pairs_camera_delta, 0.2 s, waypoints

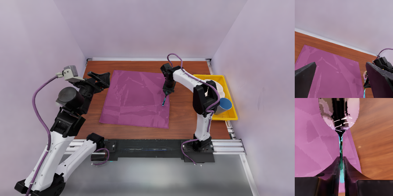R 145 -34 923, 7 31 95, 93 32 -17, 5. L -225 -103 592, 8 -88 47, 87 -16 -46, 87. Camera 853, 0 -48 -88

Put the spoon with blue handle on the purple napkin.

R: position x=-33 y=+0 z=+2 rotation rx=-1.8 ry=-7.4 rz=-12.4 grip=-5 | L: position x=+0 y=+0 z=+0
